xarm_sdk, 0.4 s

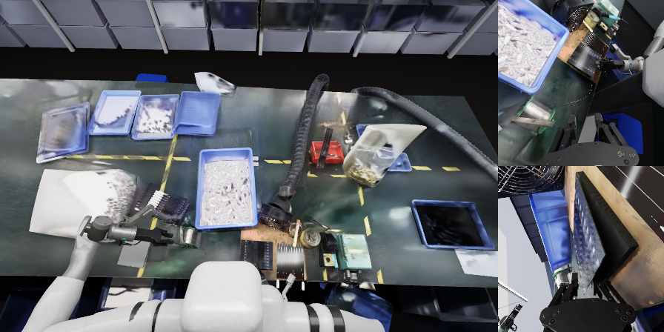R 172 -67 40, 83 47 -31, -32 -8 -95, 20. L 255 288 258, -1 -81 -59, -76 -38 53, 30. Camera 79 -34 1234, 47 0 -88, 2 -100 0
right.set_servo_cartesian([172.3, -66.9, 39.6, -108.4, 4.7, -62.1])
right.set_gripper_position(232)
left.set_servo_cartesian([254.8, 287.7, 257.6, 137.7, -37.6, -34.3])
left.set_gripper_position(347)

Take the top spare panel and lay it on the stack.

right.set_servo_cartesian([163.7, -72.1, 38.1, -114.1, 0.5, -60.6])
right.set_gripper_position(278)
left.set_servo_cartesian([254.6, 287.5, 257.3, 137.7, -37.6, -34.3])
left.set_gripper_position(353)
